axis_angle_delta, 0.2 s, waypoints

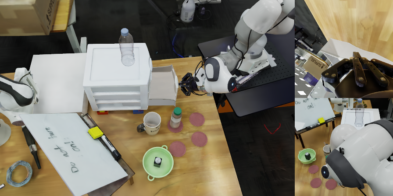R 468 45 109, 43 -62 -65, 35 79 -51, 1. Camera 888 728 1255, -16 -49 -86, -95 32 0

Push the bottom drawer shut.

position: 8.3 -2.5 0.1; rotation: -0.96 0.09 0.25 2.1; gripper: 0.0
